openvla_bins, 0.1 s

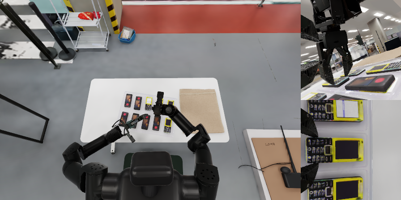R 71 82 1303, 7 9 99, 99 14 -9, 55. L -30 111 1179, 84 -50 21, -18 10 98, 42. Camera 1243, -2 -42 -91

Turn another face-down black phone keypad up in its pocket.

128 128 128 128 128 128 130 128 128 128 128 128 128 114
